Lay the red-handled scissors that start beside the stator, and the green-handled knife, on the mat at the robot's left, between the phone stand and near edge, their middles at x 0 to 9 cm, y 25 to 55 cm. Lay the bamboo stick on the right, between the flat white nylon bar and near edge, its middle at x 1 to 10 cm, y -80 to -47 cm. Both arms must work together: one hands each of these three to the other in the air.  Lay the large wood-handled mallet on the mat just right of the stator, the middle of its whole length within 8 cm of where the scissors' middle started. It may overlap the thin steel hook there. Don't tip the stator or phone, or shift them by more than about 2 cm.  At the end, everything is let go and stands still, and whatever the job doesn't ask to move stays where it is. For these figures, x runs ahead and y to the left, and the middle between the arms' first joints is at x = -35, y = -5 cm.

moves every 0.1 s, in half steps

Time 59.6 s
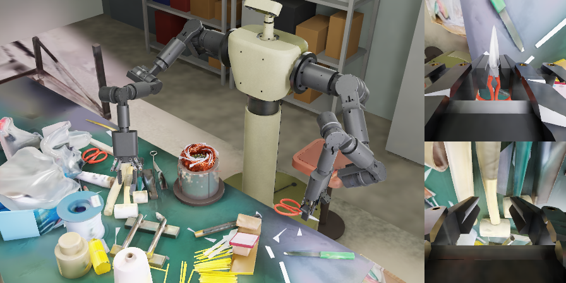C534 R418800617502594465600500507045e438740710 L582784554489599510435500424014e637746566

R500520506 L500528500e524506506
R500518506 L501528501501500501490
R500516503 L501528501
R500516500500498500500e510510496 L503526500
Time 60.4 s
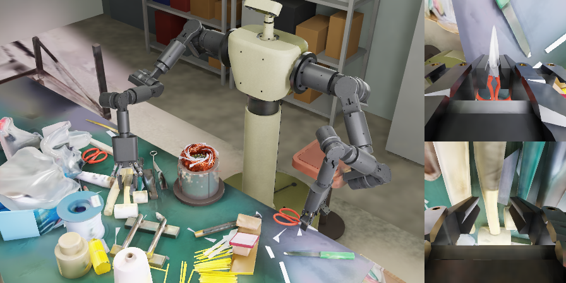C534 R417807618503594465600500509045e439744712 L582796554487599511435500424014e643751570

R500514500 L501528501
R500512500 L501528501
R500512500 L500528500503500500490
R500512500 L500528500
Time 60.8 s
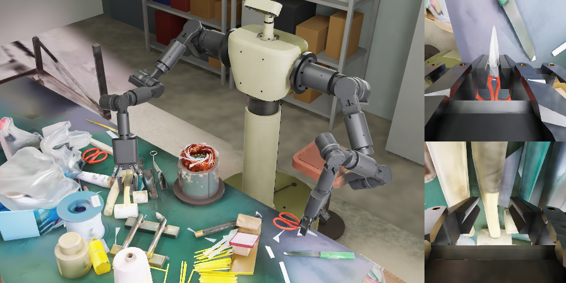C534 R418809618503594465600500509045e440745712 L582802554487598512435501424014e645754573

R500508500501500501460 L501526501501498501490
R500502500501500501460 L501526501e502522517
R500500500500500500466 L501528501e499522517
R500500500500500500466 L501528501
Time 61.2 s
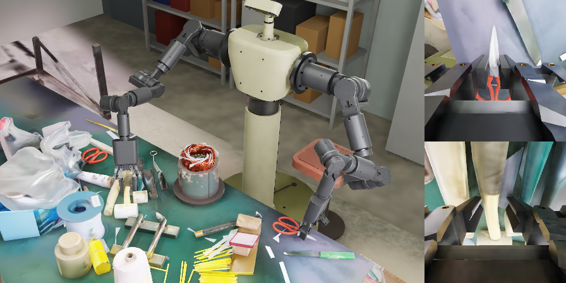C534 R417810618503594465600500509035e440745712 L582807554486598513435501424014e645758576

R500500500500500500466 L500526500
L500524500
R500492500 L500518500
R500482500 L500514500
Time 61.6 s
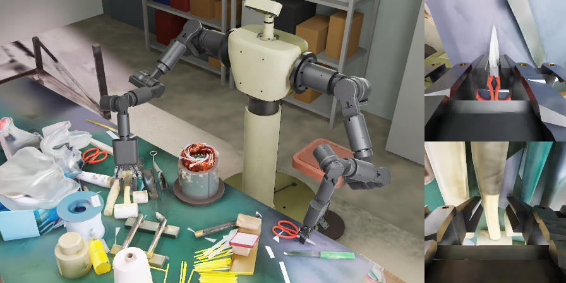C534 R418810618503594466600501509035e440745712 L582812554485598513436500423014e646760577

R501478501 L500508500501500501530
R500476500 L501502499501500501530
R500474500 L500500500500500500526
R500474503 L501500501500500500508
